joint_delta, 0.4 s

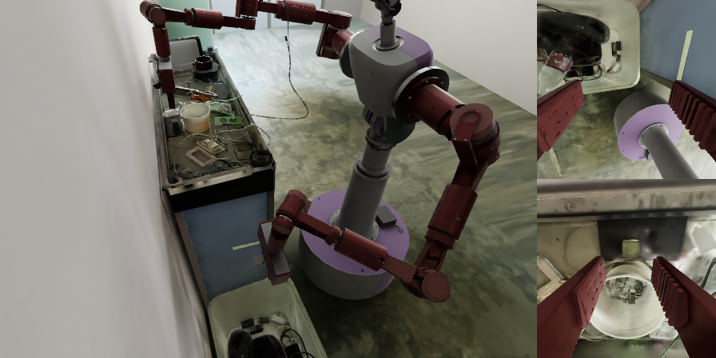R joints 27 80 10 -27 83 100 19, 765 -291 123, 7 1 -100, -4 -100 -1, 37. L joints 23 59 -39 -88 -64 91 -42, 574 319 -158, 4 -24 -97, -1 -97 24, 71. Base. Camera 728 801 697, -22 -69 -69, -95 30 0

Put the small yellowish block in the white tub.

R482497497495500488498501 L500500500500500500500501 B500500500
